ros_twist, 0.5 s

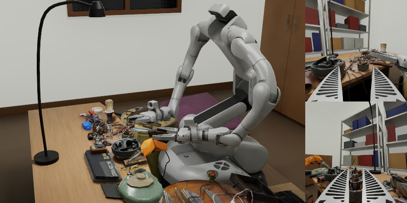R 510 -22 102, 80 56 20, 58 -82 0, 37. L 434 147 84, 82 -57 -7, -57 -82 -1, 89. Camera 1014 1693 864, -32 -88 -34, -94 34 0

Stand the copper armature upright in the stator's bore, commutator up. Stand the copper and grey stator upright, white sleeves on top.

right_twist: {linear: {x: -0.041, y: -0.026, z: 0.019}, angular: {x: 0.00, y: 0.00, z: 0.00}}
right_gripper: {position: 0.038}
left_twist: {linear: {x: 0.000, y: 0.000, z: 0.000}, angular: {x: 0.00, y: 0.00, z: 0.00}}
left_gripper: {position: 0.090}
